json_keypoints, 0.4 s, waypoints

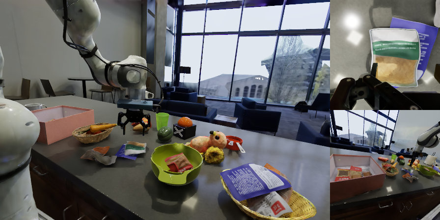R 453 -36 91, -3 3 -100, -48 88 4, 85. Camera -127 -444 382, 89 39 -23, 41 -91 4
{"arm": {"points": [456.9, -39.6, 210.5, 478.3, -82.0, 88.5, 428.5, 9.9, 92.7]}}

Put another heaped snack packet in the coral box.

{"arm": {"points": [464.4, -42.3, 210.3, 487.4, -84.5, 88.7, 436.8, 6.1, 92.0]}}
